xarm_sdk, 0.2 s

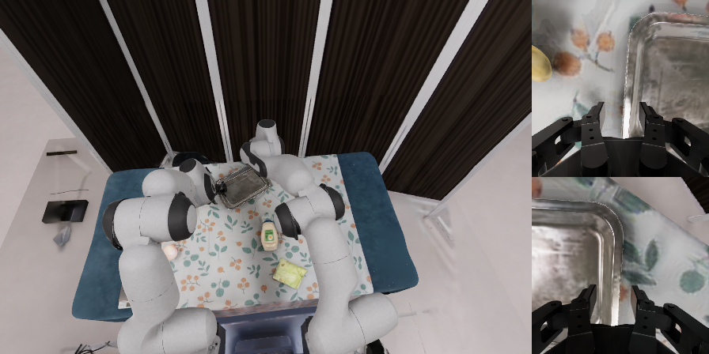R 729 -29 33, -5 5 -100, 53 -84 -7, 40. L 583 188 36, 11 -22 -97, 52 -82 24, 40. Camera -91 -13 1201, 56 -2 -83, -4 -100 -1
right.set_servo_cartesian([728.7, -28.6, 32.9, -176.1, 0.9, 32.4])
right.set_gripper_position(398)
left.set_servo_cartesian([582.9, 187.6, 35.9, 166.0, 1.3, 32.3])
left.set_gripper_position(400)

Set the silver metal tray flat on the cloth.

right.set_servo_cartesian([730.7, -25.6, 27.7, -176.0, 0.1, 31.5])
right.set_gripper_position(399)
left.set_servo_cartesian([598.8, 186.4, 25.7, 165.2, 0.0, 31.8])
left.set_gripper_position(402)
